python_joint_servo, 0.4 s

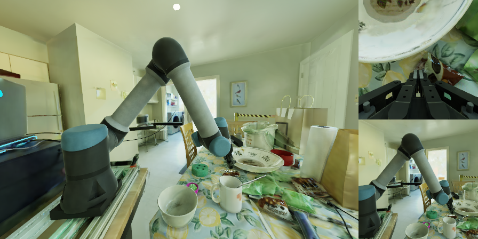R joints -174 -50 113 -174 -81 4, 607 239 52, 32 19 -93, 9 -98 -17, 1. Camera 283 -378 388, 5 99 -9, 100 -6 -3
arm.servo_j([-3.032, -0.865, 1.972, -3.030, -1.421, 0.070])
arm.gripper.move(0.001)

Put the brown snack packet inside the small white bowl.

arm.servo_j([-3.025, -0.834, 1.953, -3.045, -1.425, 0.076])
arm.gripper.move(0.000)
